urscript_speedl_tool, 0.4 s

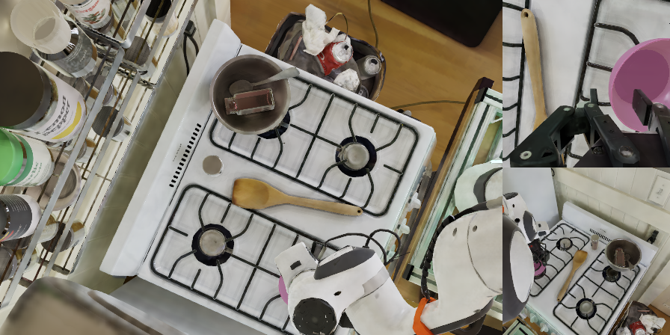R 138 1252 -141, 9 99 13, -23 15 -96, 42. Camera 1360, 1 100 6, 100 -1 0

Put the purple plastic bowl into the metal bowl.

speedl(in_tool([0.000, 0.001, 0.035, 0.00, 0.00, 0.00]), a=5)
rq_move(142)
